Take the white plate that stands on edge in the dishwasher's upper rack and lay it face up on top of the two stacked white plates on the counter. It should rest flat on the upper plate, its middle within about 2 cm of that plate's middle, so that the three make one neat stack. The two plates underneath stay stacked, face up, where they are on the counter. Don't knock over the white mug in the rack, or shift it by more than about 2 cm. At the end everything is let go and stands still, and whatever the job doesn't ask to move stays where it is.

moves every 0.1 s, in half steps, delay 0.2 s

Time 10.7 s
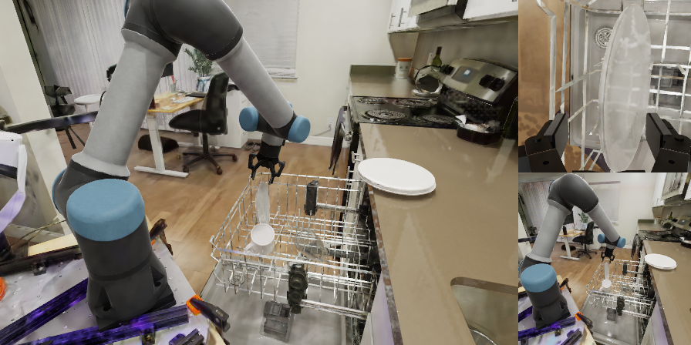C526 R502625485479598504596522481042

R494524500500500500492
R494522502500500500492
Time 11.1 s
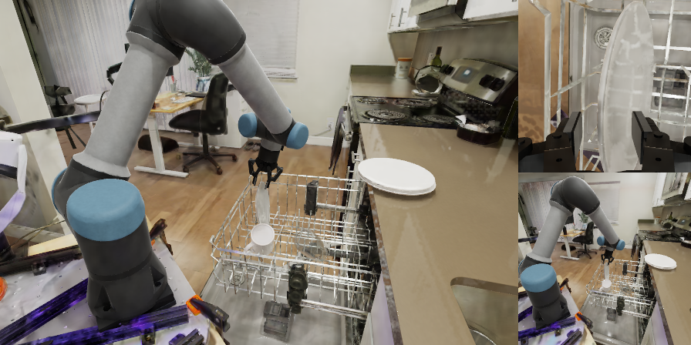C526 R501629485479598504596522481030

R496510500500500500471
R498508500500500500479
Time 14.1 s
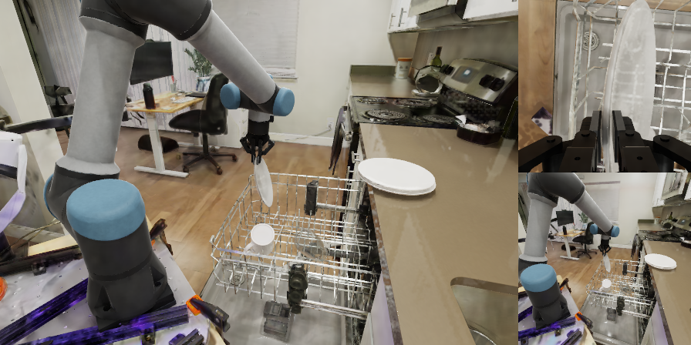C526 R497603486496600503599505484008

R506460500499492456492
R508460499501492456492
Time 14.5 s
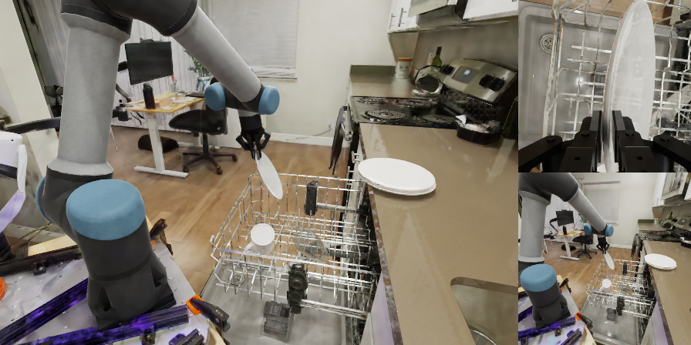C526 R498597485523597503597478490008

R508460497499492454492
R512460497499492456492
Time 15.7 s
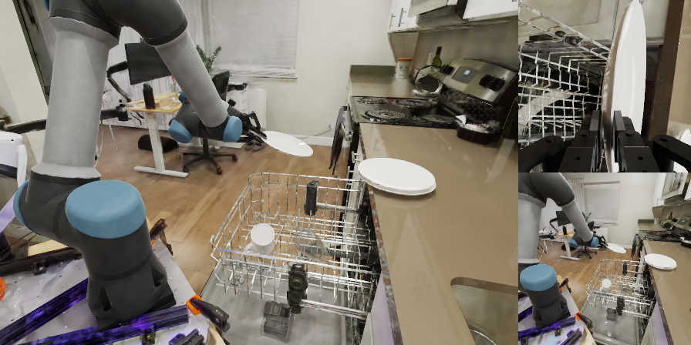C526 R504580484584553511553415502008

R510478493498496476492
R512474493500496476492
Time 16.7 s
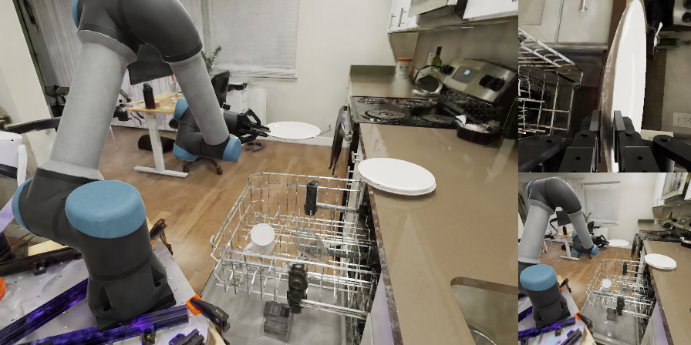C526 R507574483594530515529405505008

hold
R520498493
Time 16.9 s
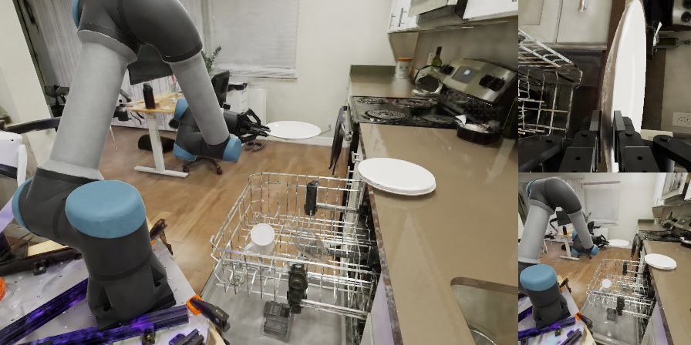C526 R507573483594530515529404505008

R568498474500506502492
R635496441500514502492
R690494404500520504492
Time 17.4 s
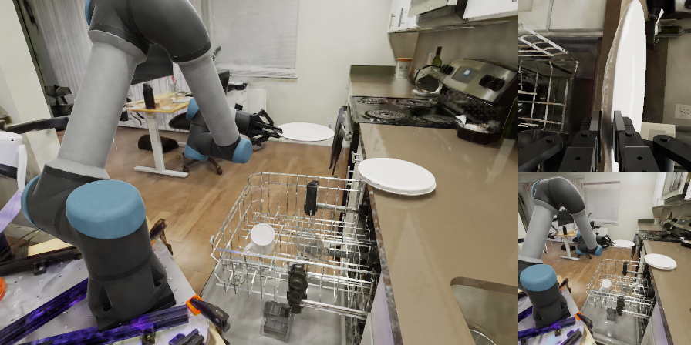C526 R522573476595531510530405503008

R717480320500524500492
R685478320500522498492
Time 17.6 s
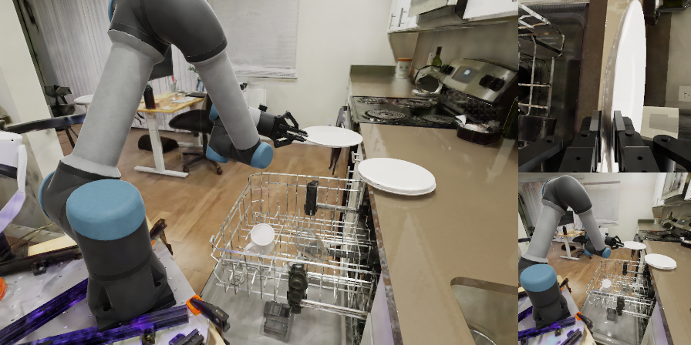C526 R548572460595532501532405500008

R640478345500516498492
R588482396500510498492
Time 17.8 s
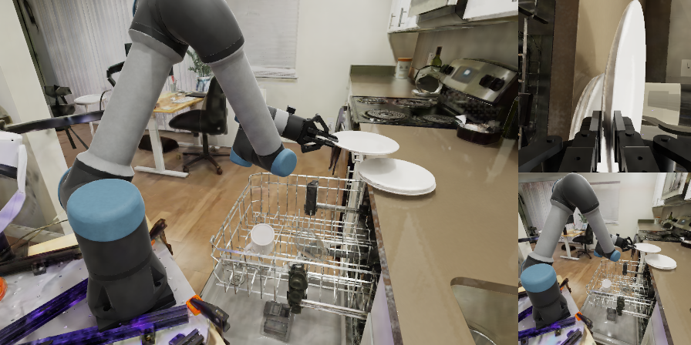C526 R566571443595532494532405498008

R537488452
R507494490
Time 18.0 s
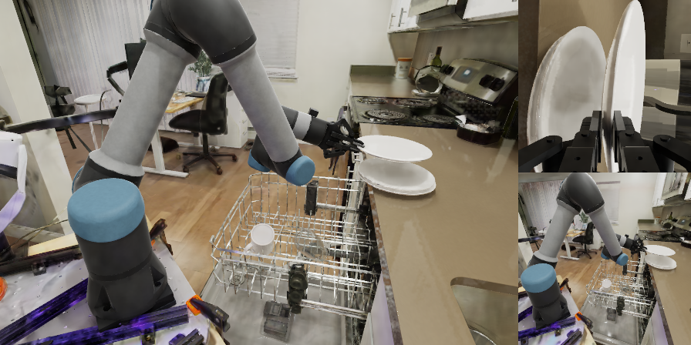C526 R576569431594531490531405497008

R500496500
R500496500
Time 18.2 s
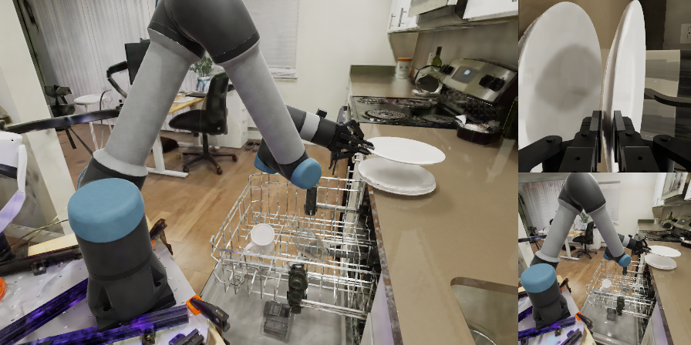C526 R577569430594531489531405497008

R500496502
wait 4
R502512500500500504492
R502524500501500508492
R504534500501500510492
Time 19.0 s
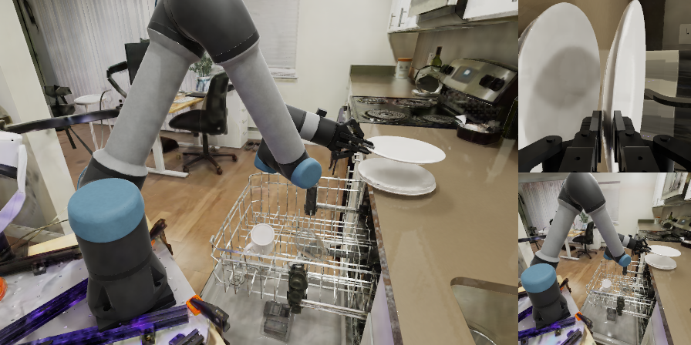C526 R577569430594531490531405497008

R502528498501500508492
R502530498501500508492
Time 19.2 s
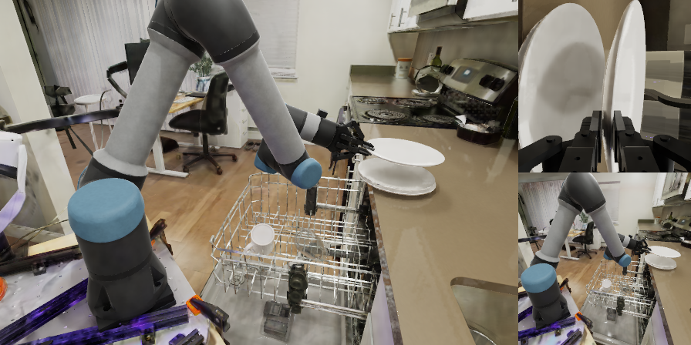C526 R578571430594534490534406496008

R502534498501500508492
R502540498501500510492
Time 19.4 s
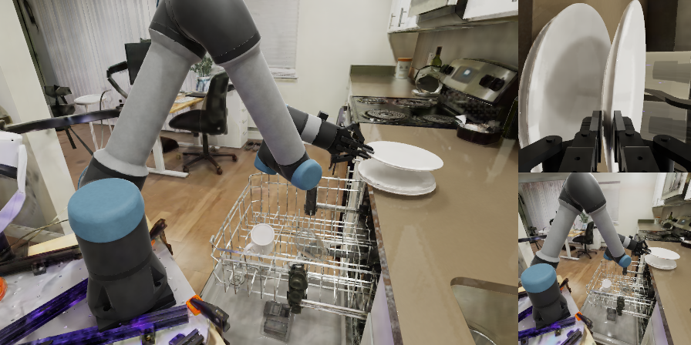C526 R578573430593535490535406496008

R502536498501500510492
R500532498501500508492
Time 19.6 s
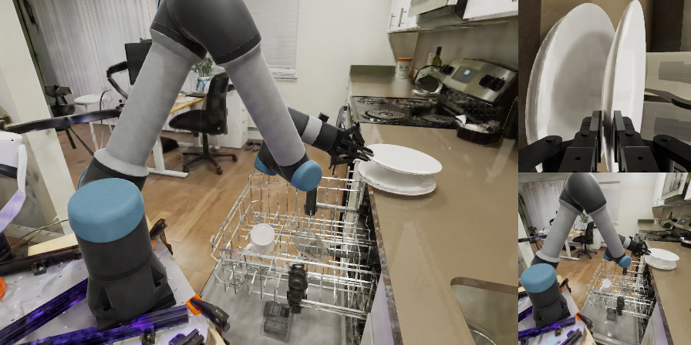C526 R578576430592538490538407496008

R500524498
R500520496498502504492
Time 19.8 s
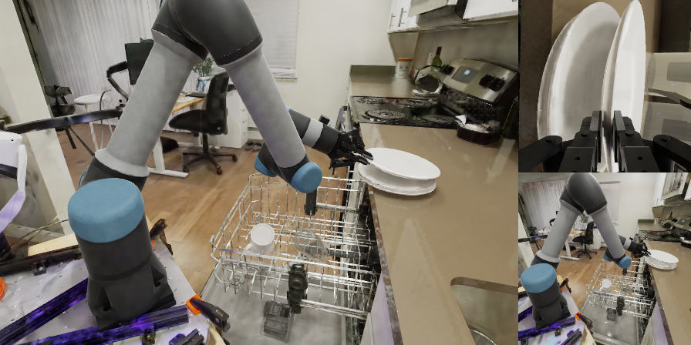C526 R578578430591540491540408495008

R500512496501502508514
R500510498501500514509
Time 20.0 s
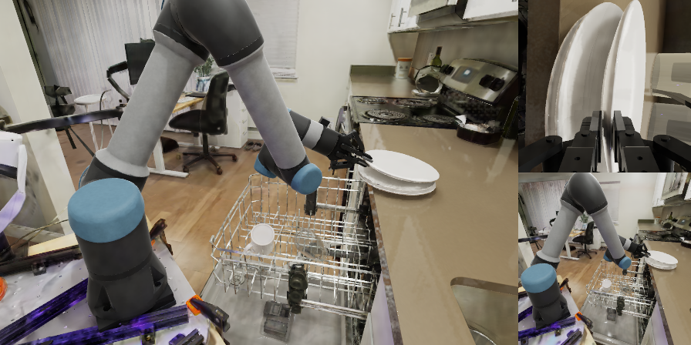C526 R578579430591541491540409496008

R500504500501500518509
R498502498501500520500
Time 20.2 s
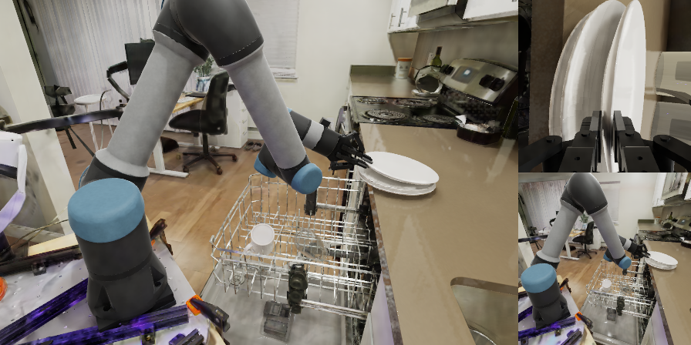C526 R578580430590543490543410495013

R490498499501502516500
R482496499501500510500
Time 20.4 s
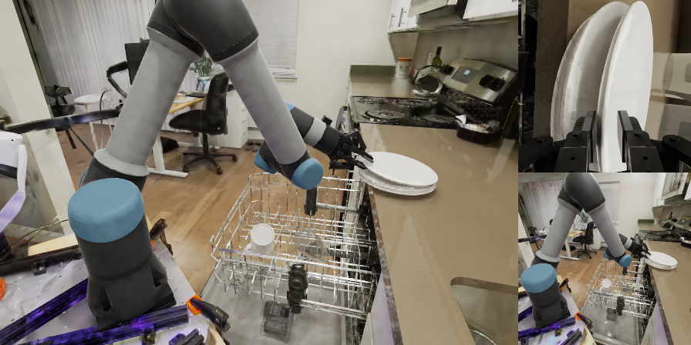C526 R578580430587549491549413495017

R472498502
R468500502
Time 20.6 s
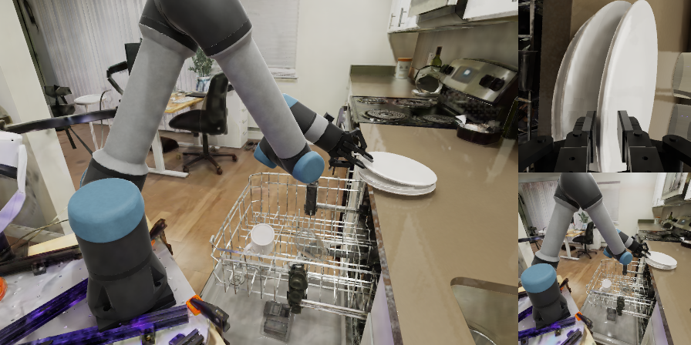C526 R577579430585552491552415494017

R466500504
R474502502
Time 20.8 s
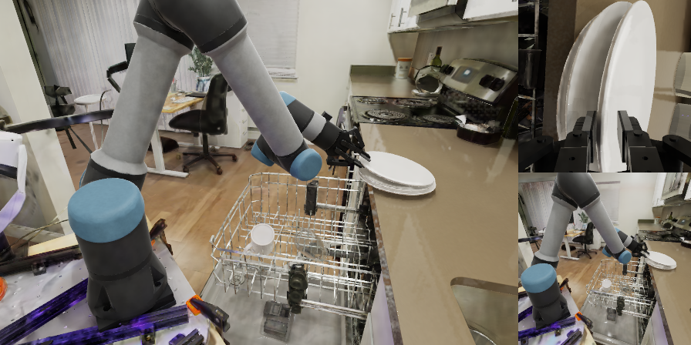C526 R574579431585553491552415495017

R476494502500500502517
R476486502500500502517
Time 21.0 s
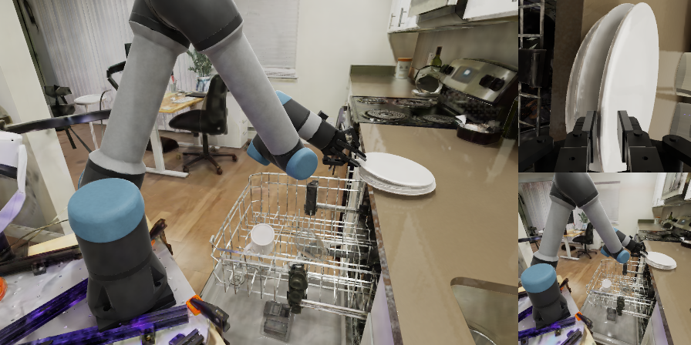C526 R572578431585553491552415495017

R474480502500500500515
R480488501
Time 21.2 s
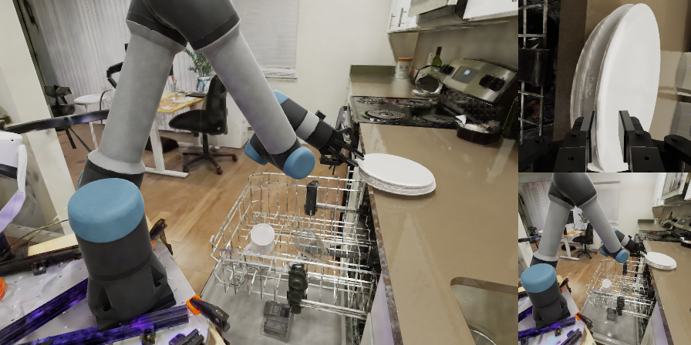C526 R570577431584553491553415494031

R486486501500500500540
R488478501500500502540
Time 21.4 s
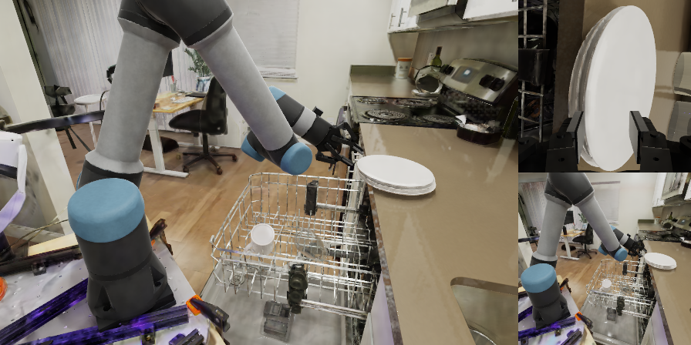C526 R568575431585552491552415494034

R488472501500500502540
R488472501498500502537
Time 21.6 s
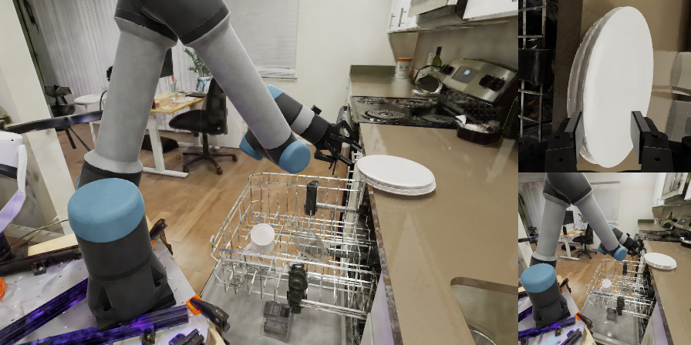C526 R567573431585552491552415494048

R490474501498500502525
R490472501498500502513
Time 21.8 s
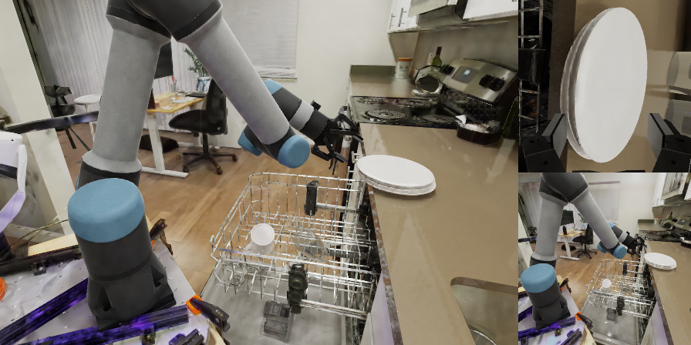C526 R566570431585553491552415494071

R492478503
R496488502
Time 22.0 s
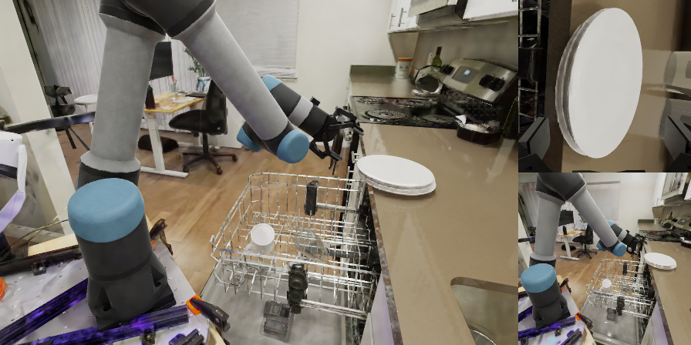C526 R566567431584553491553415494084

hold
hold
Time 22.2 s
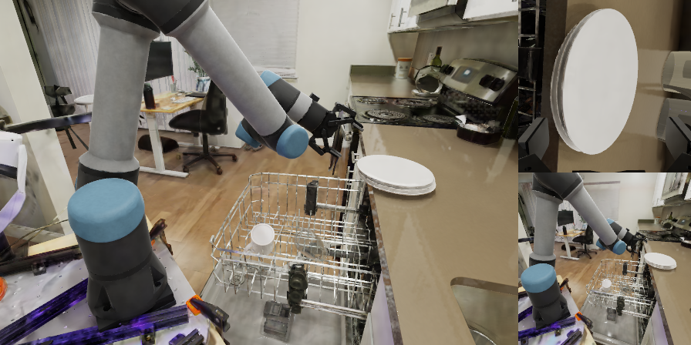C526 R565565431584553491553415495084

R498504500
hold
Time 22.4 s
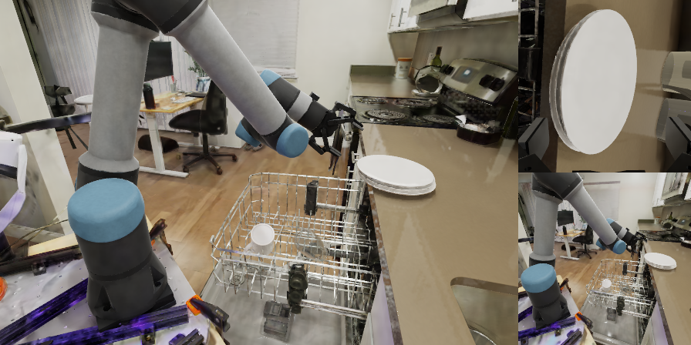C526 R565565431584553491553415495084

hold
hold
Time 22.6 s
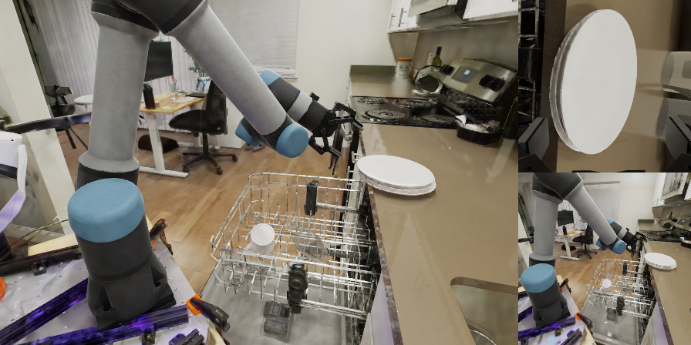C526 R565565431584553491553415495084

hold
hold
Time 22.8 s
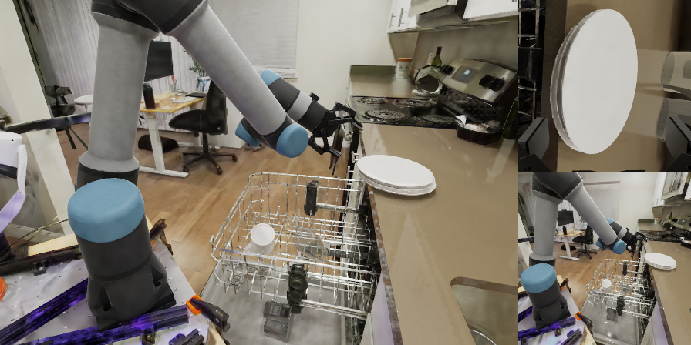C526 R565566431584553491553415495084

hold
hold
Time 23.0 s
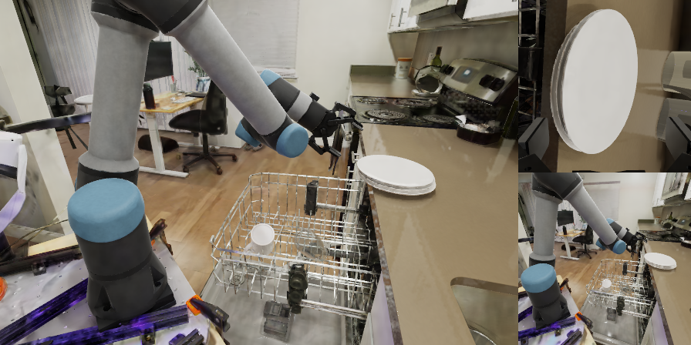C526 R565566431584553491553415495084

hold
hold
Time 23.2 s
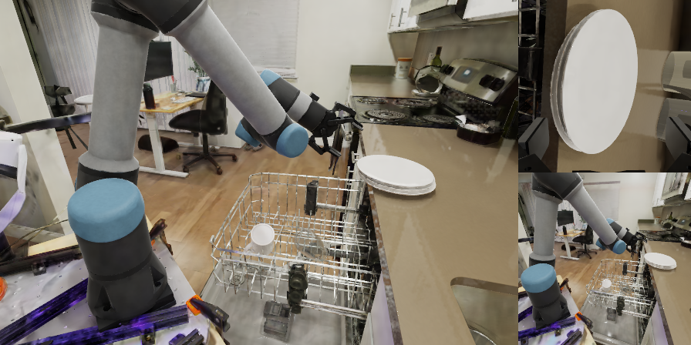C526 R565566431584553491553415495084

hold
hold
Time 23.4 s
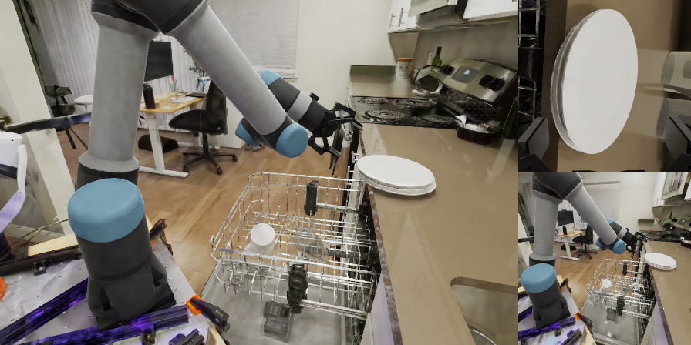C526 R565566431584553491553415495084

done
